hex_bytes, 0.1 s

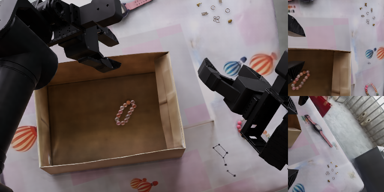R 155 759 306, -34 53 78, 87 50 4, 94. L -69 833 358, 49 87 6, 13 0 -99, 47. Camera 966, 0 96 30, 100 0 0

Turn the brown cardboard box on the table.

8008008007FD80280D0007C47FD89080781F81E839
